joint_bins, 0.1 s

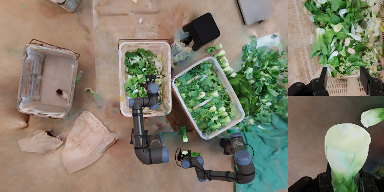R joints 25 -112 -110 -68 100 24, -113 -45 214, -1 -38 -92, 100 -3 1, 36. L joints -77 -93 -96 -77 97 12, 535 503 462, 3 12 -99, 0 -99 -12, 53. Camera 565 617 2193, -7 -6 -100, 13 -99 5

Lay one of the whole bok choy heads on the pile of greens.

128 142 124 118 128 128 104 128 128 128 128 128 128 150
